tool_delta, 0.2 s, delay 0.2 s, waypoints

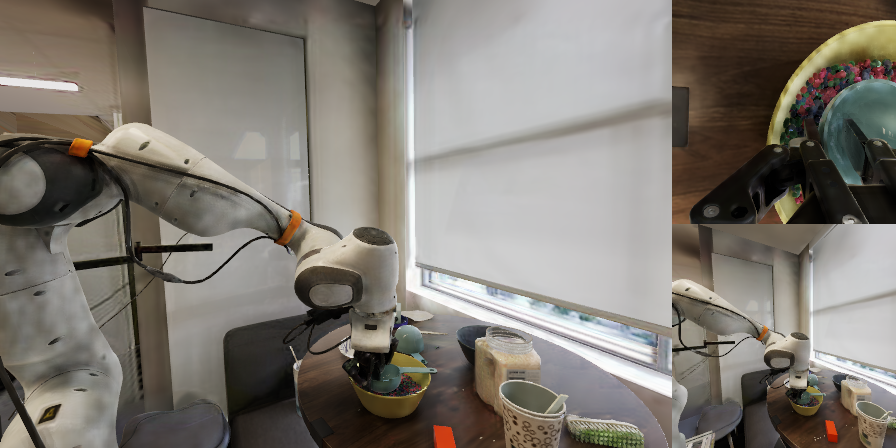R 64 378 614, 1 94 34, 80 -21 56, 25. Camera 434, 0 7 100, 100 3 0

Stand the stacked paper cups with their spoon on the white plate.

R497500468500500501503
